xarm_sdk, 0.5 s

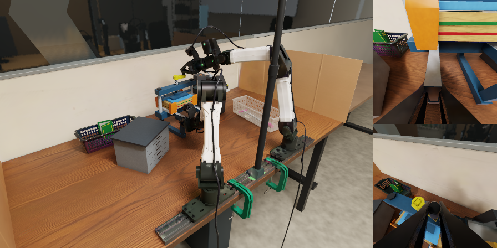R 542 -62 323, 85 38 -36, 41 -91 2, 18. L 430 35 89, 93 9 -35, 10 -100 0, 18. Camera -414 679 646, 69 -55 -47, -62 -78 -1
right.set_servo_cartesian([541.6, -61.9, 322.8, 176.9, -68.9, 27.1])
right.set_gripper_position(165)
left.set_servo_cartesian([429.5, 34.9, 88.6, 179.9, -69.7, 5.6])
left.set_gripper_position(161)

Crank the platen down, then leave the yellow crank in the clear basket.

right.set_servo_cartesian([510.2, -40.1, 315.7, 179.7, -67.9, 27.3])
right.set_gripper_position(0)
left.set_servo_cartesian([429.4, 35.1, 88.5, 179.6, -69.7, 5.9])
left.set_gripper_position(0)
